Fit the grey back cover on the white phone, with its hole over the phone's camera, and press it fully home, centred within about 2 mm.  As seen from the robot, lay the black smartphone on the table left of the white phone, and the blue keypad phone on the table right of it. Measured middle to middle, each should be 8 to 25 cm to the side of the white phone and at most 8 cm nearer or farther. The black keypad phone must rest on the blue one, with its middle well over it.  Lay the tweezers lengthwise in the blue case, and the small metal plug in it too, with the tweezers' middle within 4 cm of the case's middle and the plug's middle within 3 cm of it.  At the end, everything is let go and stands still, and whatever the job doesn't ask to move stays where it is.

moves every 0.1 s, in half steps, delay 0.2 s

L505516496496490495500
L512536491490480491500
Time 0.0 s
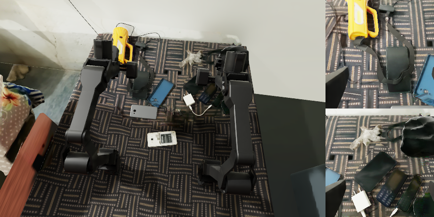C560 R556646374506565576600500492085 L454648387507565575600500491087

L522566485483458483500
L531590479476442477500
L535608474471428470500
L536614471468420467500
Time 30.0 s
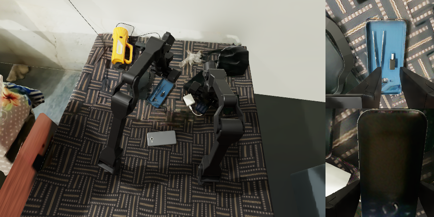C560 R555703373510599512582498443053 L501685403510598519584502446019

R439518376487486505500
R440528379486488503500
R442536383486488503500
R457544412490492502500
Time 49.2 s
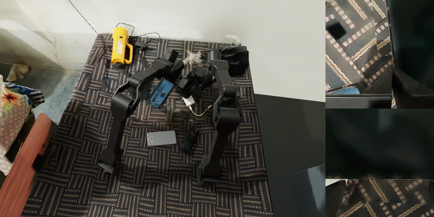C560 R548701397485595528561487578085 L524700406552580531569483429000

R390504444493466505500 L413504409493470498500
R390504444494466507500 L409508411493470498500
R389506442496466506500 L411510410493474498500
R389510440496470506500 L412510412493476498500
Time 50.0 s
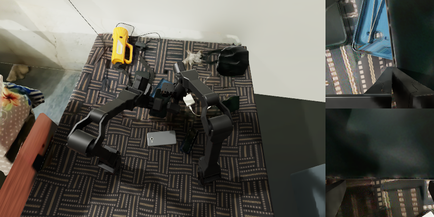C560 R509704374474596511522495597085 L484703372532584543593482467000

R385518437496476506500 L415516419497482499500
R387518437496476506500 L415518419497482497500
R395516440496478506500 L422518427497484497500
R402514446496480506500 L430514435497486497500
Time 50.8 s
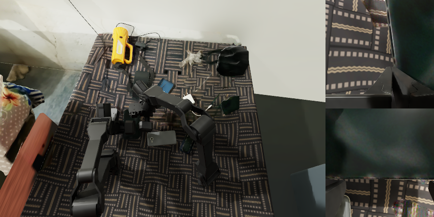C560 R474713353471596498494501600085 L450711344517587545599484495000

R483512496 L506514498
R488502496 L509502501502504495500
R488494496 L510496503
R488494496 L511498500
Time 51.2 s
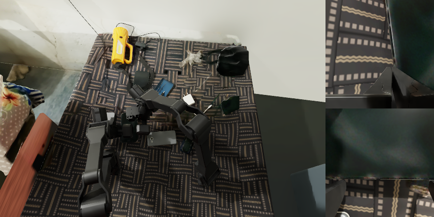C560 R471717351471596497493501600085 L447715342516588545599484496000

R486492497 L511496500
R486492497 L511498500
R486494497 L509498501
R488494496 L509496501
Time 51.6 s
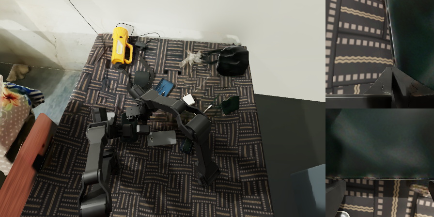C560 R471718351471596497493501600085 L447715342516587546599484496000

R486492497 L509496501
R488494496 L509496501
R486492497 L509498501
R488494496 L509498501
R486492497 L509496501
R488494496 L509496501
R487500499501498508500 L509504501502502499500
R487510499504498511500 L509512501504502500500
R486512497504498509500 L509514501
R486508497501498508500 L509510501504504499500
R486502497500498506500 L509508501
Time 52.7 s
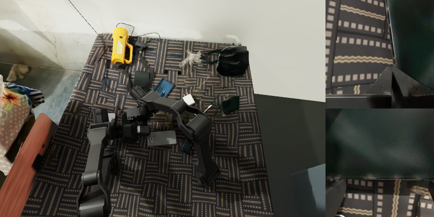C560 R471720351469595499493499600085 L447716342515587547599486496000

R486502497 L509508501
R490500497 L502504499
R497498497 L497500499
R506496498 L490496497
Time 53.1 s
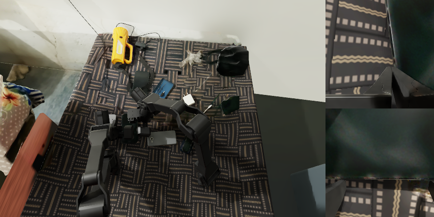C560 R471722351468595499493498600085 L447718342514587548599486496000

R513494499 L485492499
R514490499 L485486499
R521488498 L485482499
R522470500499502496500 L487466501489498504500
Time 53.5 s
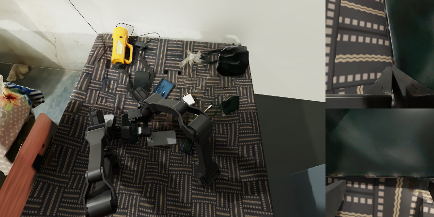C560 R471720351464593499492498600085 L446718342519586548598482493000

R523460498500502494500 L487454501479494506500
R525448499502500493500 L486442503469492508500
R527444498502500493500 L483438505463490510500
R525450499499500492500 L487444505463492510500
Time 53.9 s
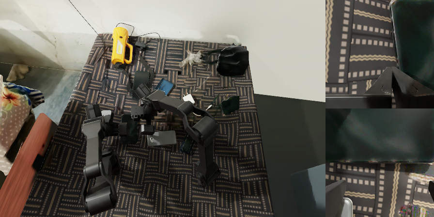C560 R475714351466594499492499600085 L443711342515591539599485497000

R522458500499500492500 L486454503465492509500
R515472501 L490470502477496507500
R510482498500500496500 L493480503487498505500
R504494500 L498492501494500502500
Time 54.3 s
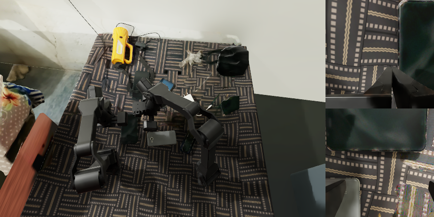C560 R480704351471596499492499600085 L441700343508598517600491504000

L499494503
hold
hold
hold
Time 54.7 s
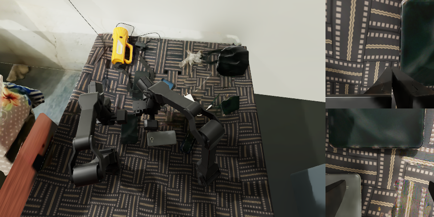C560 R481703351472596499492498600085 L440699343506599512600493505000

hold
hold
hold
hold
